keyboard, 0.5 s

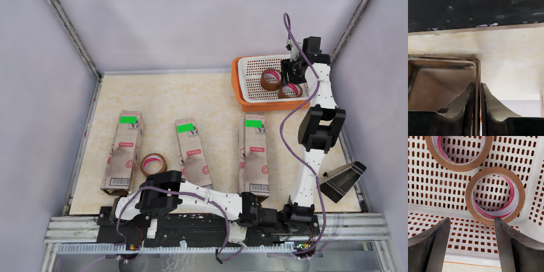R 341 819 717, -11 81 57, 98 0 19, 53. L 105 919 251, 2 93 37, -99 -2 10, 7. Camera 961, -2 87 49, 100 3 0

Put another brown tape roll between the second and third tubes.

R> f1 x1 L> x7
